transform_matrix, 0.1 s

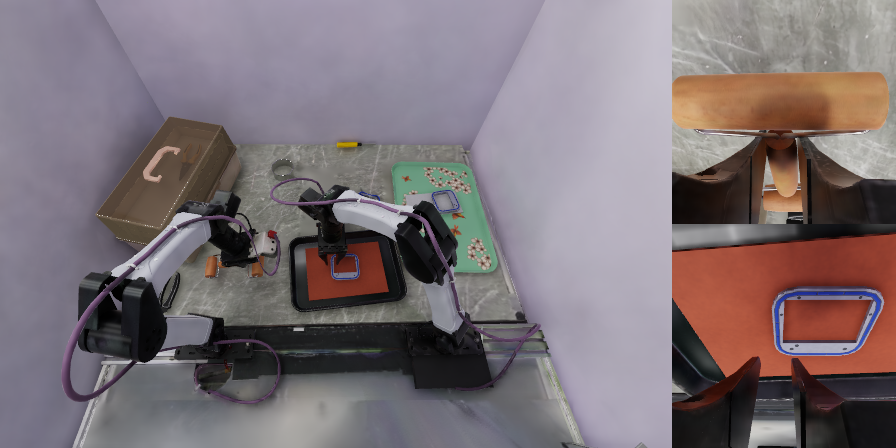R 229 -4 54, -1 0 -100, 2 -100 0, 27. L 214 241 93, 0 -35 -94, -100 -4 1, 23. Camera -120 9 862, 50 -3 -86, -2 -100 2
right matrix: 1.000 0.024 -0.009 0.229 0.024 -1.000 0.001 -0.004 -0.009 -0.001 -1.000 0.054; gripper: 0.027
left matrix: 0.039 -0.999 -0.001 0.214 -0.937 -0.036 -0.348 0.241 0.348 0.015 -0.937 0.093; gripper: 0.023

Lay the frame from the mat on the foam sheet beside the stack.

right matrix: 1.000 0.025 -0.010 0.230 0.025 -1.000 -0.004 -0.006 -0.011 0.003 -1.000 0.048; gripper: 0.028
left matrix: 0.038 -0.999 0.000 0.214 -0.937 -0.036 -0.349 0.241 0.349 0.013 -0.937 0.093; gripper: 0.000
